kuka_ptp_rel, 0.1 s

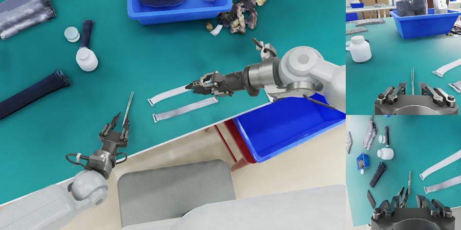R joints 21 17 -73 114 160 -28 21, 415 -80 208, 20 74 -64, -17 -62 -77, 36. L joints 40 -29 51 -109 -50 -11 -36, 419 142 33, 84 -34 -43, -38 -92 -1, 29. Camera 121 21 1040, 26 -4 -96, -15 -99 0

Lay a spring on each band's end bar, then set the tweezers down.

R: GRIP(35.7)
L: PTP_REL {A1 -0.10, A2 1.86, A3 -0.28, A4 -2.92, A5 -0.23, A6 0.51, A7 -0.80}
L: GRIP(40.0)
